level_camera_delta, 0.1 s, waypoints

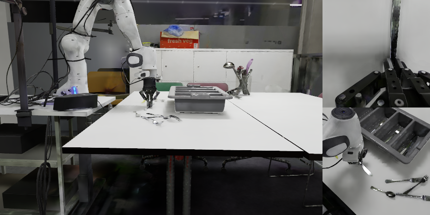R -69 253 1426, 0 100 0, 98 0 -20, 9. Camera 266, 0 18 98, 100 0 0

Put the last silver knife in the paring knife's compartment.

R507452494500500500491
